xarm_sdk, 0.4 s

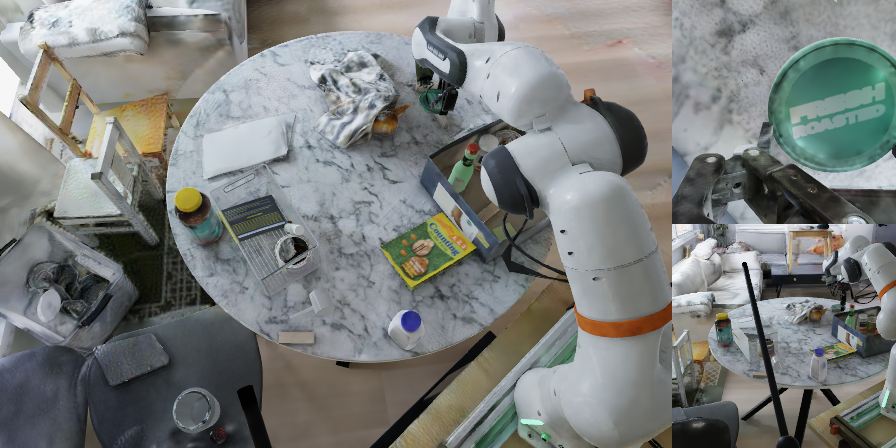R 669 -375 74, 0 1 -100, 74 -67 0, 82. Camera 220 382 971, 35 -29 -89, -64 -76 0
arm.set_servo_cartesian([668.5, -375.1, 74.2, -179.8, -0.2, 47.7])
arm.set_gripper_position(793)

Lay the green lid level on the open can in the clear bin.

arm.set_servo_cartesian([665.1, -373.8, 71.1, -180.0, 0.3, 49.1])
arm.set_gripper_position(410)
